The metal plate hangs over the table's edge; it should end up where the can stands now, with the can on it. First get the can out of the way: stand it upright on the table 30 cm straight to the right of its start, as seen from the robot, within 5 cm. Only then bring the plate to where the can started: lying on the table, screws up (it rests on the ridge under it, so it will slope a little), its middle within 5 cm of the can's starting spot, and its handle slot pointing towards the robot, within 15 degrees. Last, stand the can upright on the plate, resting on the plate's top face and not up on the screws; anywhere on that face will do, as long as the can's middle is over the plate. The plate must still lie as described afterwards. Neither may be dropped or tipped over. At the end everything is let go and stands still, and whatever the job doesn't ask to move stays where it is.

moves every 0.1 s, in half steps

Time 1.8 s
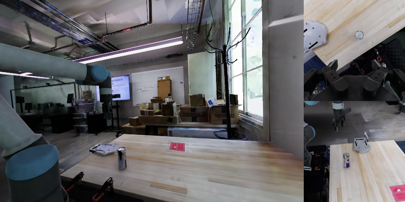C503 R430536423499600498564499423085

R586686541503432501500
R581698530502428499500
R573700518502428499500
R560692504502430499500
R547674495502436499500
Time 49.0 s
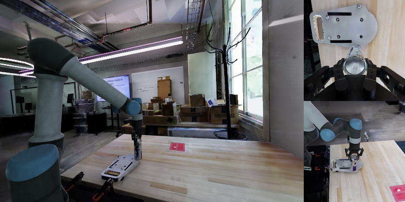C503 R470579432497600495531506595050

R311496536493502499490
R363496519493502499490
R415498508
R454498502
R478498500
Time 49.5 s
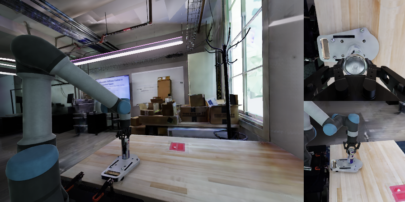C503 R451579435497600492532509594050

R488498499
R494498496
R496498497
hold
hold
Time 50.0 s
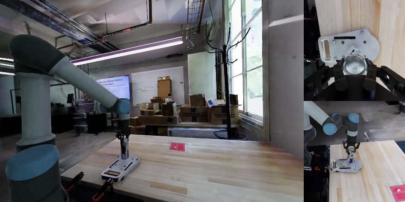C503 R450579435497600491532509594050

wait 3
R502512499
R501524497
R501528497
R501528497
R499526498
R500522500
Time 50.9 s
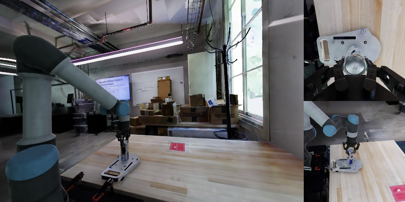C503 R450581435497600491532509594050

R500518500
R502514499
R502512499
R502508499501498502522
R502506499501498502522
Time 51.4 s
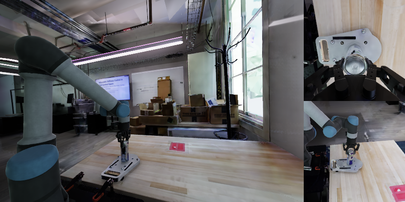C503 R450583434497600491532509594050

R501506502501500502522
R501504502500500500522
R501504502500500500522
R500504500500500500507
hold
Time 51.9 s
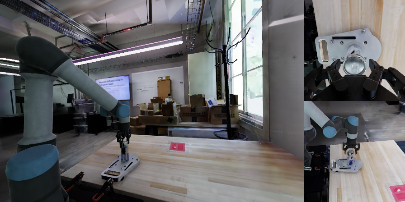C503 R450584434497600492532509594072

hold
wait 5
R501486502
R501474502
R502462504
R503454505
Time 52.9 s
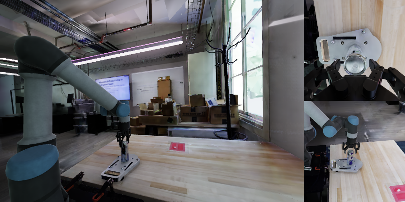C503 R450582434497600491532509594072

R503454505
R503452505
R503450505
R502448508
R502446508
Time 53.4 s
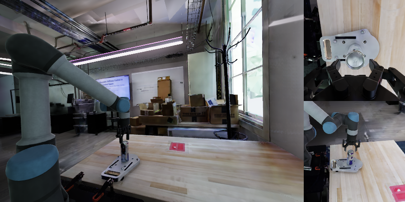C503 R450576435497600491532510594072

R502450508
R501462506
R500472504
R502482504
R502488504
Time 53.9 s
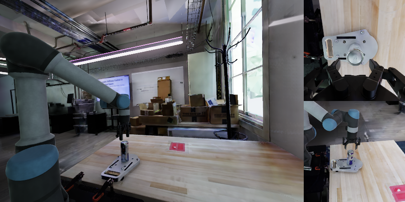C503 R450571435497600491532510594072

R502490504
R502492504
R501494502
R499496503
hold
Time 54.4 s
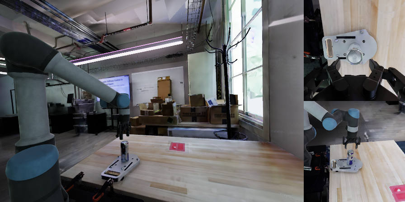C503 R450570436497600491532509594072

hold
hold
hold
hold
hold
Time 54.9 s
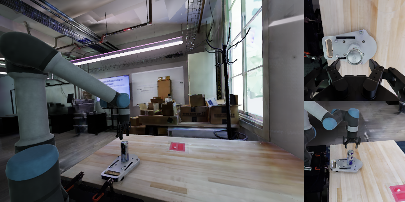C503 R450570436497600492532509594072

hold
hold
hold
hold
hold
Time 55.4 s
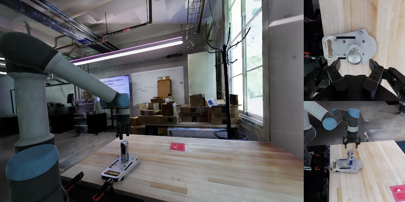C503 R450570436497600492532509594072

hold
hold
hold
hold
hold
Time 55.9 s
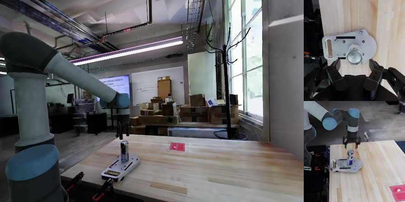C503 R450570436497600492532509594072

done
